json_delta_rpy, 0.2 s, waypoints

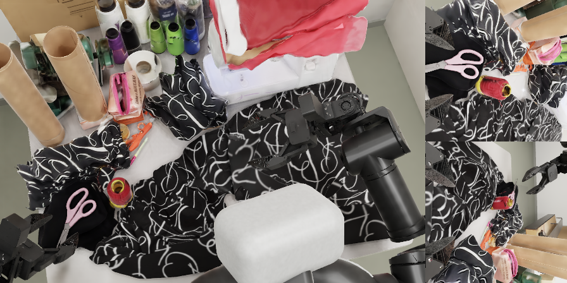R 400 -33 154, 0 88 -47, 100 1 0, 79. L 278 400 110, 55 -47 -70, -64 -76 1, 70. Camera -12 96 1305, 35 -5 -93, -13 -99 0

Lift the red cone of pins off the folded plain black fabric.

{"right": {"position": {"x": -0.2, "y": -0.2, "z": 0.0}, "rotation": {"roll": -0.1, "pitch": 0.0, "yaw": -0.1}}, "left": {"position": {"x": 32.4, "y": -44.7, "z": 6.2}, "rotation": {"roll": 0.6, "pitch": 0.1, "yaw": -11.6}, "grip": 0.84}}
